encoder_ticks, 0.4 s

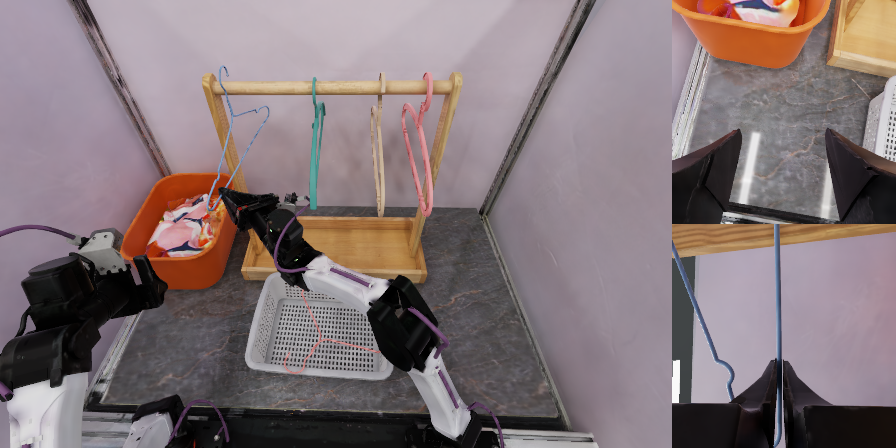R joints 51 126 106 36 12 99, 412 210 381, 75 60 27, 5 36 -93, 4. L joints 18 41 66 -55 8 0, 210 349 298, 85 13 -51, 19 -98 7, 68. Camera -116 -66 849, 68 4 -73, 4 -100 -2
2623,3481,3251,2456,2189,3179,4,2253,2518,2799,1424,2140,2045,68

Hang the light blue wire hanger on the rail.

2616,3489,3223,2494,2185,3171,0,2253,2518,2799,1424,2140,2045,68
